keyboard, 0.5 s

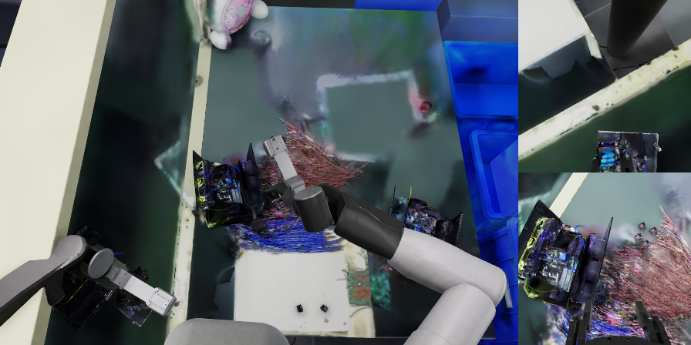R 61 1015 412, -23 83 51, 92 1 40, 53. L -259 1050 150, 18 98 -9, -47 0 -88, 27. Camera 1195, 2 92 40, 100 -2 0

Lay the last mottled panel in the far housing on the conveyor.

L> a72 r10 w12 e2 x27
